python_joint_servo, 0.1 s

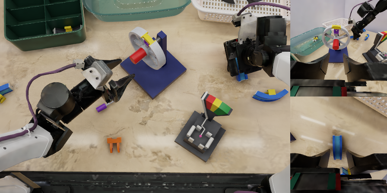R joints 3 103 60 -16 -8 -14, 393 -272 27, 49 15 -86, 31 -95 1, 60. L joints -31 83 21 62 16 4, 315 63 158, 68 -73 -1, -73 -68 -6, 48. Camera -2 -2 848, 33 1 -94, 1 -100 -1
right.servo_j([0.044, 1.793, 1.047, -0.284, -0.133, -0.237])
right.gripper.move(0.060)
left.servo_j([-0.540, 1.448, 0.369, 1.082, 0.282, 0.067])
left.gripper.move(0.048)

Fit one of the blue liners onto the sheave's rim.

right.servo_j([0.046, 1.799, 1.049, -0.266, -0.135, -0.233])
